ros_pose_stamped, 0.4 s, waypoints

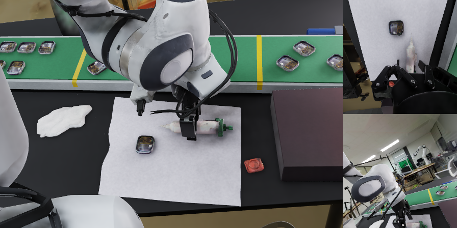R 437 -125 36, 0 0 -100, 100 -7 0, 68. Camera -123 -204 748, 63 14 -76, 9 -99 -11
pose: {position: {x: 0.4375, y: -0.1246, z: 0.0359}, orientation: {x: 0.732, y: 0.681, z: 0.001, w: 0.001}}
gripper: {position: 0.0682}

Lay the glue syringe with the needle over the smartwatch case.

pose: {position: {x: 0.4442, y: -0.1295, z: 0.0211}, orientation: {x: 0.724, y: 0.690, z: 0.000, w: -0.002}}
gripper: {position: 0.0685}
